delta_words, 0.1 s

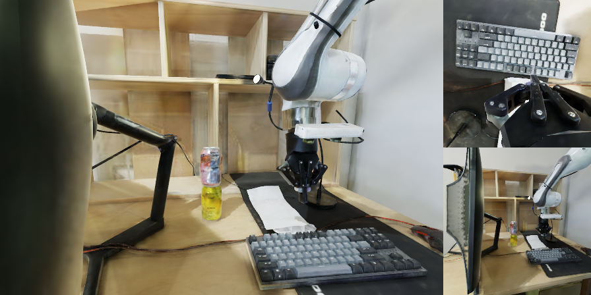R 204 199 441, 4 99 -15, -98 1 -17, 0. Camera 339, 0 16 99, 100 0 0

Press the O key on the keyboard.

R right 40 down 37 near 34 tipnear 4 cw 5
